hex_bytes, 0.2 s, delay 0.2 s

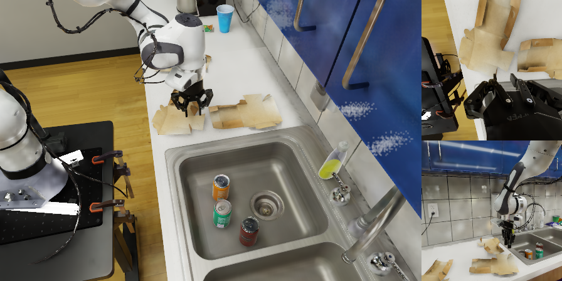R -63 693 707, -1 100 3, 99 1 16, 43. Camera 789, 0 77 64, 100 0 0

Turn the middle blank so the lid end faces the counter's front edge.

7D97B98088017E9890810
